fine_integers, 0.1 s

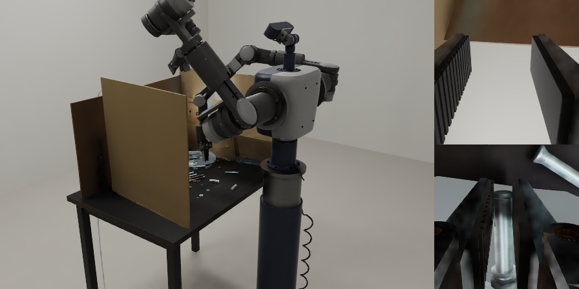R 550 -194 38, -3 -2 -100, 23 97 -3, 10. L 510 54 546, 69 -49 -53, 43 87 -25, 33. Camera -712 1445 870, 55 -76 -34, -81 -59 0
54960,-19355,3779,-3543,-30990,419,1010,50954,5354,54611,3502,21543,-5346,3273

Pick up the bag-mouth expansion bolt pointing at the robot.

52169,-19079,8880,-3239,-30877,1128,0,50954,5355,54607,3503,21534,-5348,3442
